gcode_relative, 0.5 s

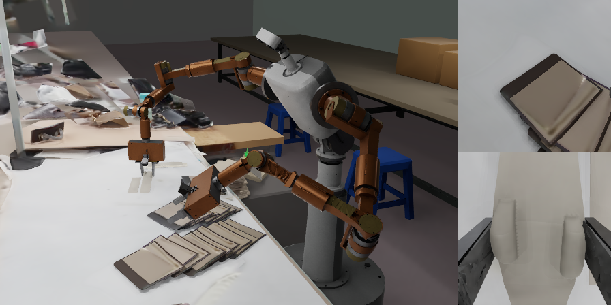R 730 -355 63, 0 0 -100, 91 -42 0, 40. L 792 404 253, 71 -39 -59, -39 -91 12, 84. Base. Head -8 57. Camera 1064 1571 862, -33 -88 -34, -94 35 0

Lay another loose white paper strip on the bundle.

T1 G91 G1 X-39.2 Y-101.7 Z-11.8 A-0.2 B-0.1 C-31.7 S0.0
T2 G91 G1 X0.0 Y0.0 Z0.0 A0.0 B0.0 C0.0 S83.3
